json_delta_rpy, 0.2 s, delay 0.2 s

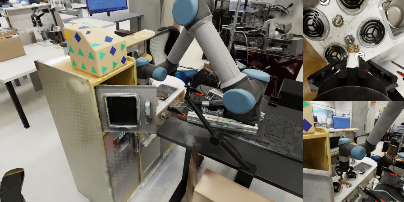R 579 79 148, 0 0 -100, -50 -87 0, 33. Camera -86 940 869, 48 -69 -54, -82 -57 0

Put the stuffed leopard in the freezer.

{"arm": {"position": {"x": 5.7, "y": -3.0, "z": -6.8}, "rotation": {"roll": 0.0, "pitch": 0.0, "yaw": -4.1}, "grip": 0.87}}
